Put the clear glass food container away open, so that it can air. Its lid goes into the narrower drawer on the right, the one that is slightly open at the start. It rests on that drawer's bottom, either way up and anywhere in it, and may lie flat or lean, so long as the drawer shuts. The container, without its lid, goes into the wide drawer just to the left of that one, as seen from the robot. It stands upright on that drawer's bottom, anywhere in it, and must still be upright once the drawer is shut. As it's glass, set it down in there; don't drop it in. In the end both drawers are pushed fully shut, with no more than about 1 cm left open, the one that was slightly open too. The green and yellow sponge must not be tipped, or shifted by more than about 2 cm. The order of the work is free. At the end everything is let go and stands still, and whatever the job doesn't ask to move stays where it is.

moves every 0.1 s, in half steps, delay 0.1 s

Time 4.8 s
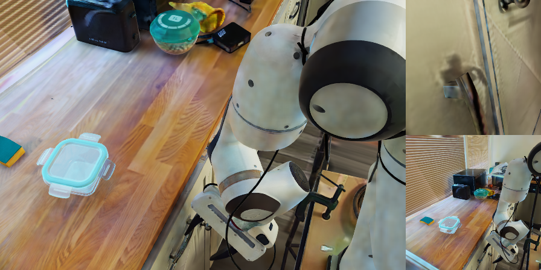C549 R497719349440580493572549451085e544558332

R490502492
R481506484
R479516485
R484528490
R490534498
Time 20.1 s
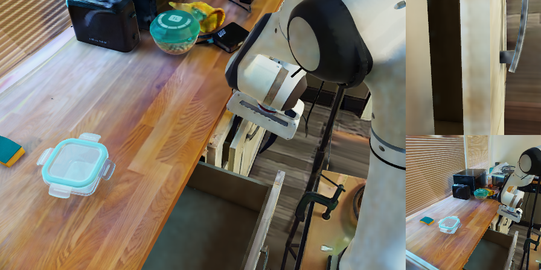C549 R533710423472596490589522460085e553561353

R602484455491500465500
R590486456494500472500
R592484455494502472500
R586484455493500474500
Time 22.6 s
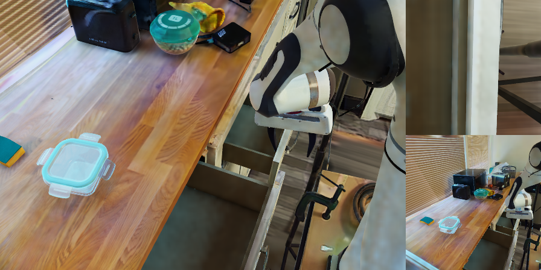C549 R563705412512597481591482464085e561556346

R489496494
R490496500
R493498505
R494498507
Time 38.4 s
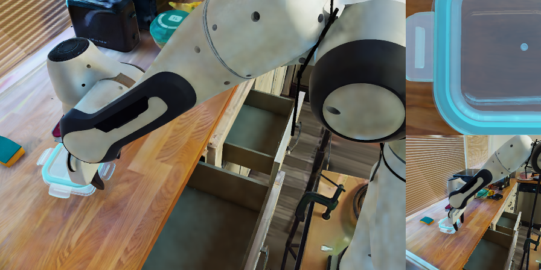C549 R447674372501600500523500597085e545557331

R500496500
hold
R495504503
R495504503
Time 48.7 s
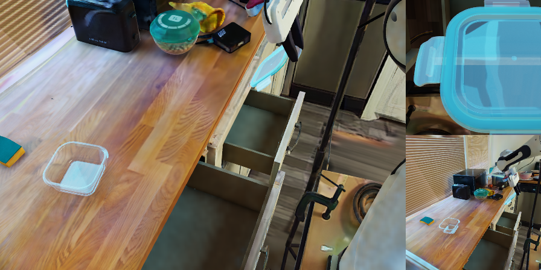C549 R559638435541590483539500592048e573551337

R519576533496498491490
R509586523497498493490
R504596517
R503578515
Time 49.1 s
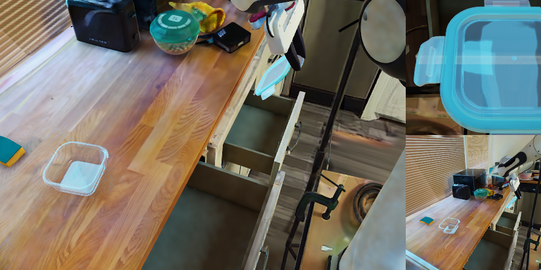C549 R562648438544588483538499592048e569552341

R503580513
R501584513
R499596512
R498582510498506502490
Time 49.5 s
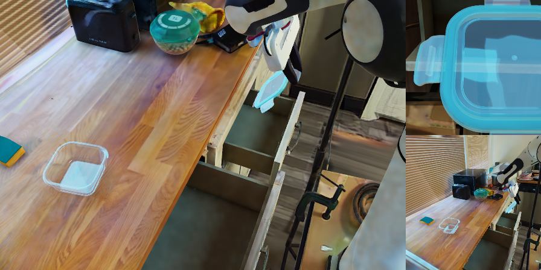C549 R562660439546588484536499593048e565554344

R495588511498506502490
R491592512498506502490
R489600514498506502490
R491580512498506502490
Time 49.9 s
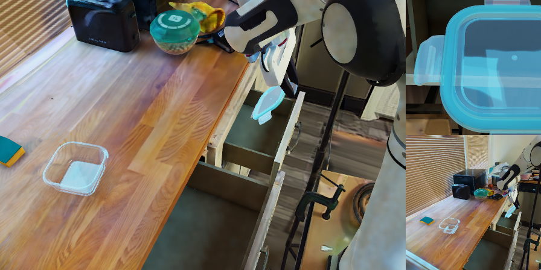C549 R562672439546588484536499593048e561556347

R484582517498506502490
R475586519498506502490
R471586520498506502490
R471596520500506510490
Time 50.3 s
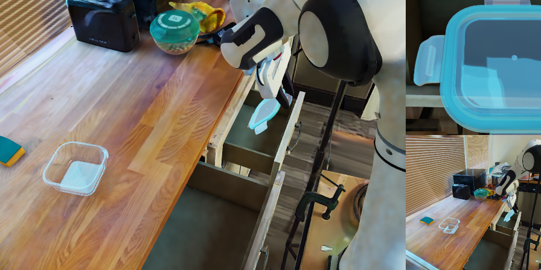C549 R561682439546587484535499593048e556560352

R475606521504506517490
R483592521504506519490
R493596515506504528490
R496598509508504537490
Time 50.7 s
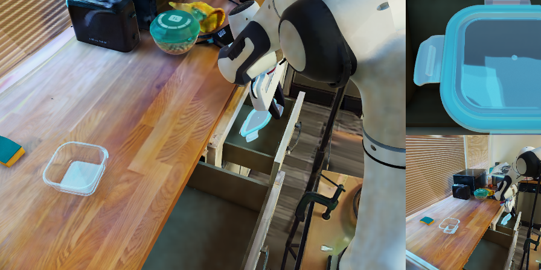C549 R557695441540591487537498593048e551564356

R499584506509502535490
R502586502509502535490
R500586502509502535490
R495584503509502535490
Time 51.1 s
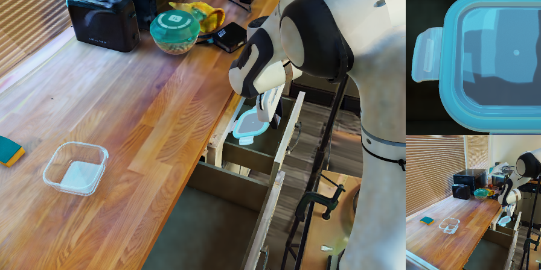C549 R556706442524597492537498593048e553566360

R499578504508502528490
R501570506505502524490
R501560506504502519490
R499552506503502515490
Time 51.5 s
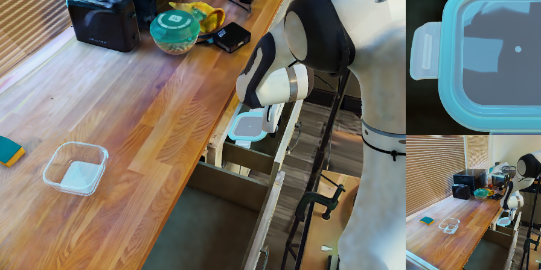C549 R556716441510599497538498593048e555568364

R499544506501502513490
R497540505502502511490
R497540505500502510490
R499540504500502510490
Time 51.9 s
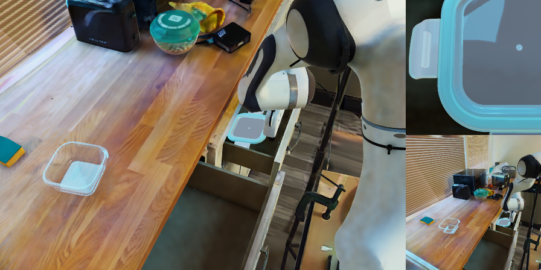C549 R556720442505600500538498593048e557569367

R499540504500502510490
R501536504500502510490
R502530502500502508490
R502524502499502506490
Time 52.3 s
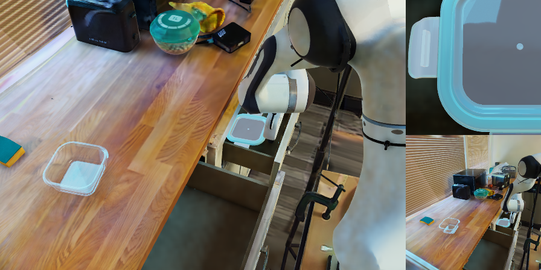C549 R556722442502600501537499593048e558571369

R500520502
R498520502
R498520502
R499518504
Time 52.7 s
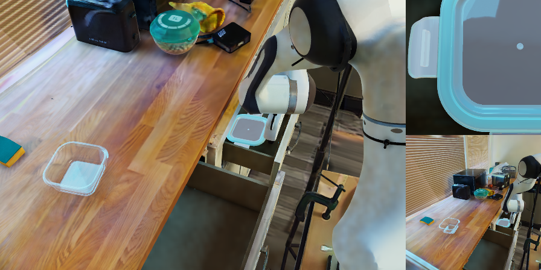C549 R556723442501600500538499593048e558571370

R503514507
R500508508
R498504510
R496500507
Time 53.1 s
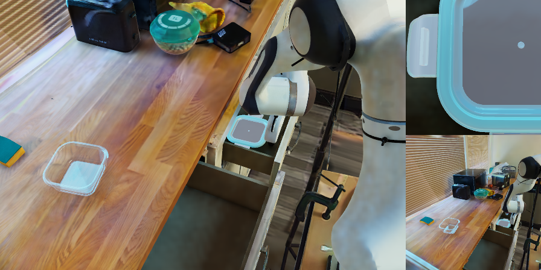C549 R556725442500600500538500592048e559572371

R497498503
hold
hold
R501498496
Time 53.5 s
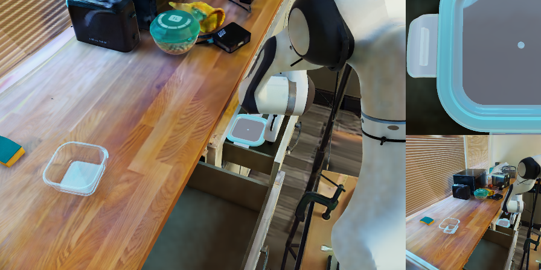C549 R556725443500600500538500592048e558573372

R501498496
R501498496
R501498496
R501498496
R501498496
R501498496
R501498496500500500518
R501498496500500500518
R501498496500500500512
R501498496
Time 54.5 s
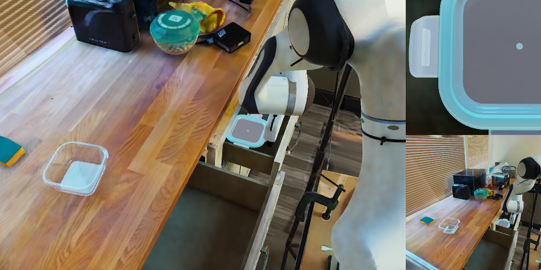C549 R556725443500600500538500592064e559573372

R501498496
R501498496
hold
R500452498
R500404500
R498360500
R498330498
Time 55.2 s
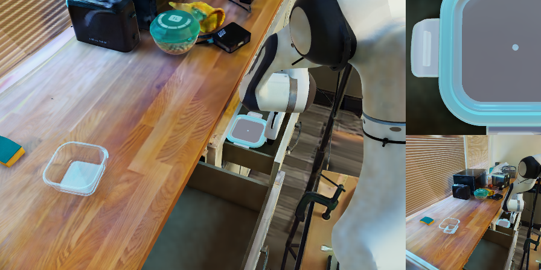C549 R556721443500600500538500592065e559570369

R506342471498500498500
R518366445499502496500
R533418417498502491500
R542458403498502489500
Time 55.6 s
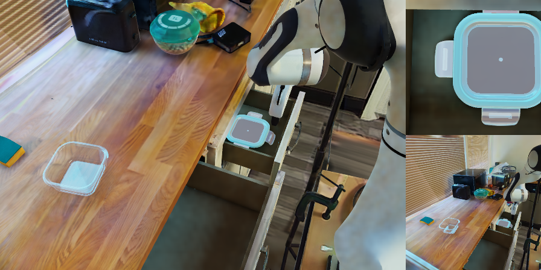C549 R557699442499600499537501593065e565559355

R544484395497502487500
R531492423498502489500
R528498428500502492500
R528500430502502490500
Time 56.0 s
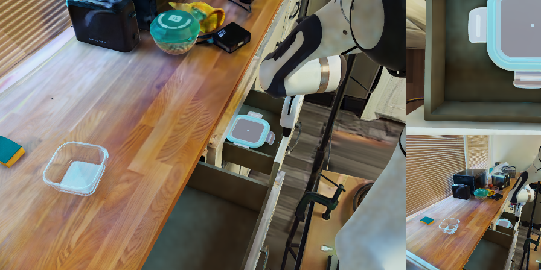C549 R562697428504600495537503593065e570554346

R528502437504502491500
R513526450506502493500
R498548463507502497500
R492540482509502498500
